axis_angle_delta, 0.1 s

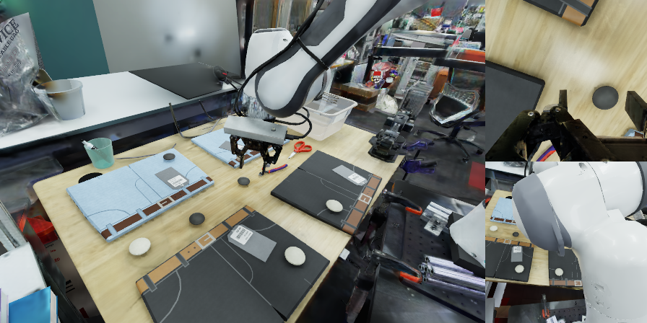R 556 123 96, 1 -2 -100, 96 28 0, 61. Camera 308 608 481, 42 -71 -56, -83 -55 7

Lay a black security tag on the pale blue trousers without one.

position: 1.1 -0.4 -1.0; rotation: 0.77 0.24 0.59 0.9; gripper: 6.0
